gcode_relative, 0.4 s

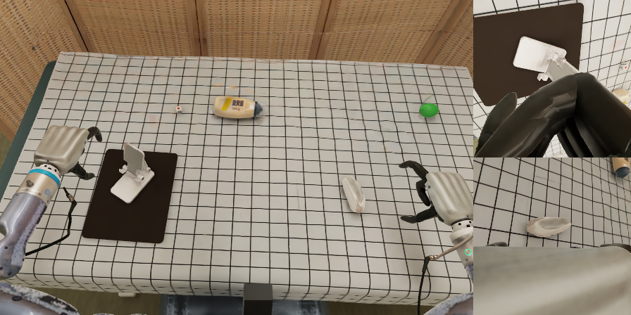R 344 -339 146, 31 62 -72, 90 4 43, 104, tips -21 72 137, -29 161 139, -36 80 97, -44 81 71, -62 81 66. L 394 363 174, 26 -27 -93, 95 -11 30, 74, tips 3 82 135, 18 143 147, 22 76 85, 36 79 70, 53 80 66. Camera -5 27 871, 51 2 -86, 4 -100 0

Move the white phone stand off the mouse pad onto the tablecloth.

T2 G91 G1 X18.2 Y-21.3 Z-8.9 A9.4 B9.6 C-6.4 S62.3
T2 M100 (thumb) -0.3 2.6 -2.0
T2 M100 (index) 0.3 -4.5 0.1
